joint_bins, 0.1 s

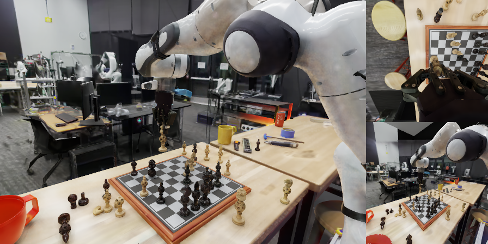R joints 41 33 -53 -89 28 108 -107, 669 -5 175, -1 1 -100, -100 0 1, 27. Camera 28 472 418, 72 -65 -25, -66 -75 5

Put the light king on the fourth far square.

133 127 128 123 128 132 131 0
